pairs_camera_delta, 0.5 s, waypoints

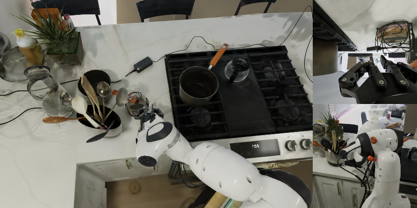R -34 12 1027, 0 -57 82, -100 0 0, 27. Camera 1031, 0 -46 -89

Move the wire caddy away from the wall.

position x=-9 y=-23 z=+47 rotation rx=+0.0 ry=-0.1 rz=-0.3 grip=+1
